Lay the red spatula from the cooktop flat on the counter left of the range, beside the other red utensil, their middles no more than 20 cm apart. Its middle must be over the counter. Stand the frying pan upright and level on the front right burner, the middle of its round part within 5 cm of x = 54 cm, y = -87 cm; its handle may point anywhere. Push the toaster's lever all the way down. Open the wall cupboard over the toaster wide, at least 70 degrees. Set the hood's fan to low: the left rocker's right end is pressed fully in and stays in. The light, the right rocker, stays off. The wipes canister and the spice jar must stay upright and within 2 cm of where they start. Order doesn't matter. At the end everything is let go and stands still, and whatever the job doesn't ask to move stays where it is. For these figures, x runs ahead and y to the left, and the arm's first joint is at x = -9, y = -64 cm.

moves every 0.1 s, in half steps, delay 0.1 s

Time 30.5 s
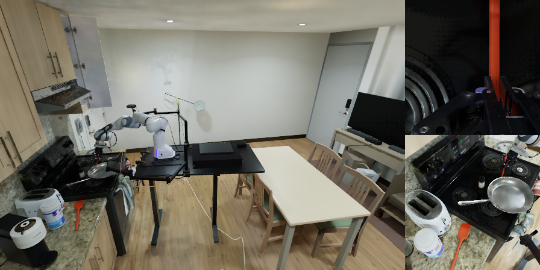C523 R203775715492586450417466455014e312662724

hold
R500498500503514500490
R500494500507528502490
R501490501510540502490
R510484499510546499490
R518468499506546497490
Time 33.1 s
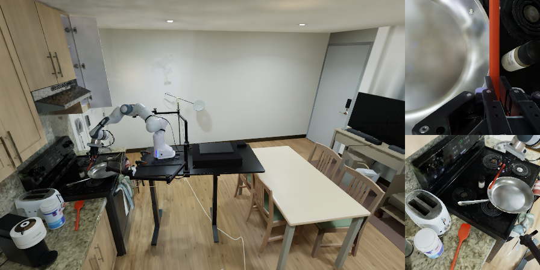C523 R216752671493582443408473472014e315628718

R524484433
R525484428501498499490
R525482423500498500490
R528480411500496500490
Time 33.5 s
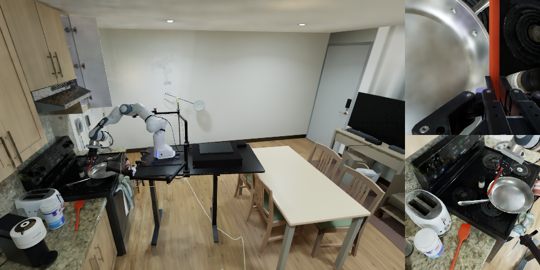C523 R220751660497582442409474468014e314626714

R521482430
R524482427500498500490
R524480424500498500490
R527478413500498500490
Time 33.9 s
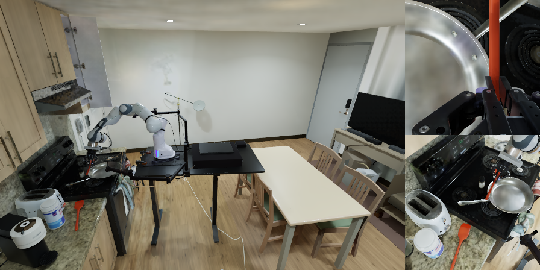C523 R224750648501581441410475464014e314625710

R521480430
R523480425500498500490
R525480423500498500490
R528480411499496499490
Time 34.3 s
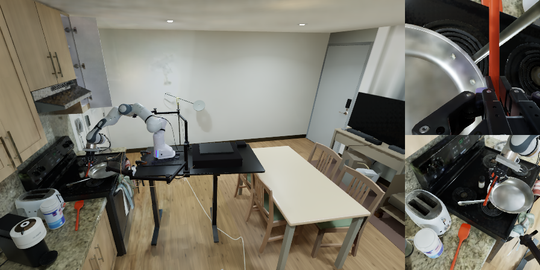C523 R227749638503580440411475462014e313625707

R521482430
R523482425500498500490
R524482421500498500490
R527480410499498499490
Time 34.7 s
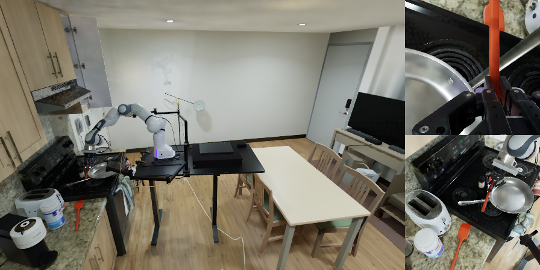C523 R231748626507579439413476458014e312624702

R520482428
R521482424499498499490e501490463
R520484420499498499490e499492462
R521482410499496499490
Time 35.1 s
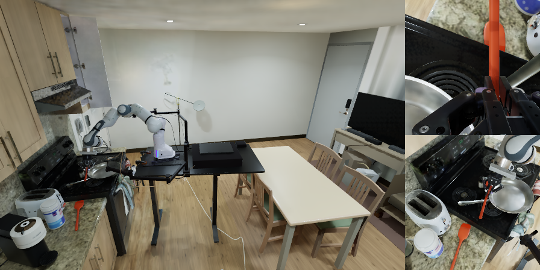C523 R235747615511578439414477455014e312624697

R513484429
R511482425500498500490
R511482422500498500490
R514482411499496499490
